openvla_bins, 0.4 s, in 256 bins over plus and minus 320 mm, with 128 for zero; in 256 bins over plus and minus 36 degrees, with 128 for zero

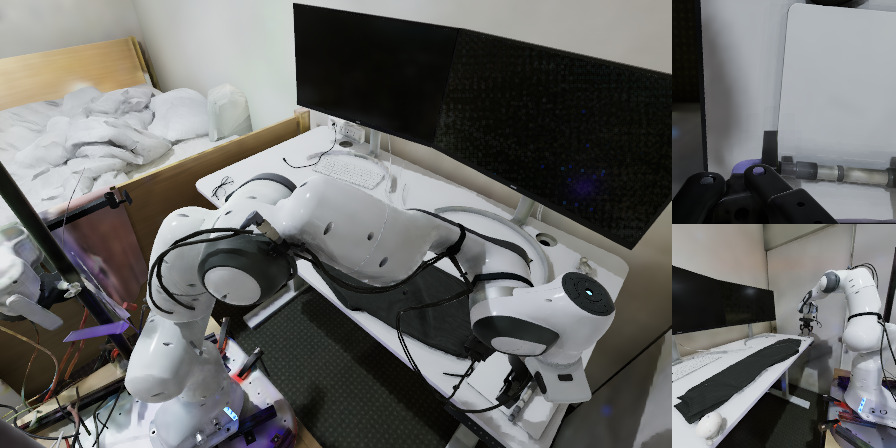R 358 333 706, 5 70 71, 67 -55 50, 68. Camera 773, 0 -75 -66

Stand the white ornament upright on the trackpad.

131 112 120 117 108 121 255
